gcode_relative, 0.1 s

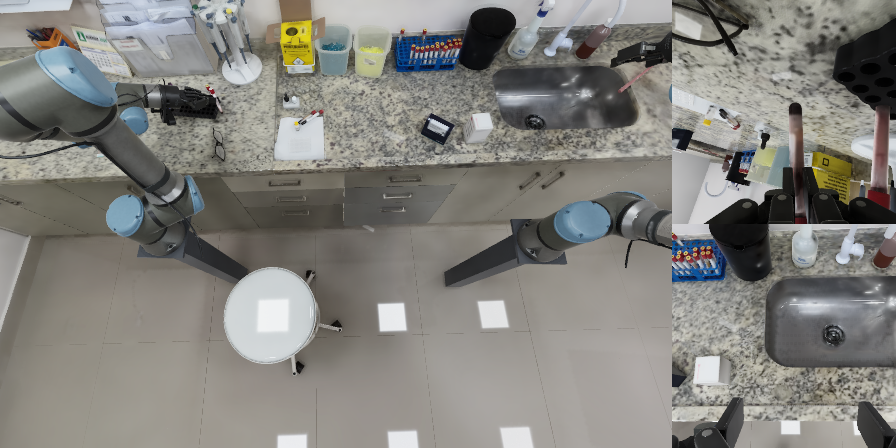R 363 -715 399, 47 2 -88, 2 -100 -1, 87. L 496 515 104, 37 -79 -50, 81 53 -24, 10. Camera -309 27 1039, 32 2 -95, 2 -100 -1

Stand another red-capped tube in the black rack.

T2 G91 G1 X-0.8 Y8.3 Z0.7 A0.7 B-2.8 C0.1 S0.2
